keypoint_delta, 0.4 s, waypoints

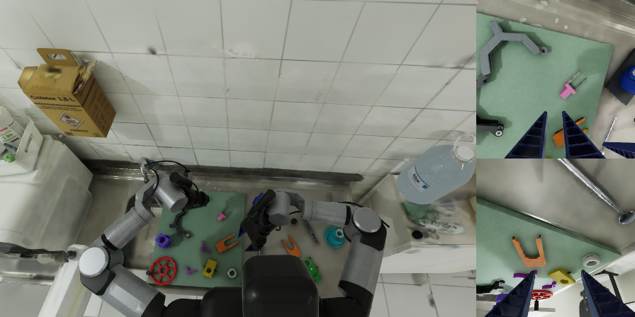R 6 1084 205, -39 89 -23, 47 -3 -88, 57. L -161 1021 344, 25 95 21, 95 -28 13, 20. Camera 1170, -1 88 48, 100 1 0

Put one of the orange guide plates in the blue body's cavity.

R433537511485492503491497496 L500500500496501499504499501
